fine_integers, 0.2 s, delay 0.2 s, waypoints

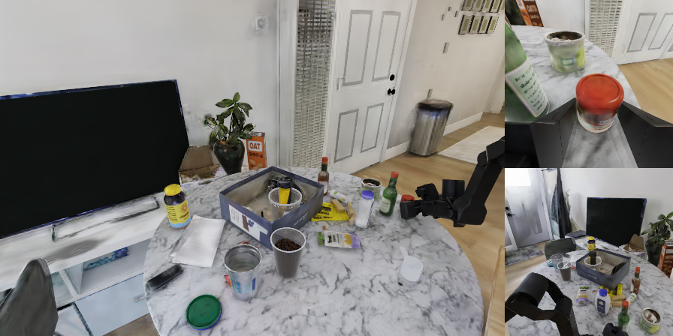R 345 -370 30, 80 -43 -42, -47 -88 0, 40. Camera 164 602 604, 67 -60 -44, -69 -72 -5
34493,-37007,2992,23691,-5966,15185,4033

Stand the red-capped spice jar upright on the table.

34498,-37088,3062,23602,-5809,15198,6481
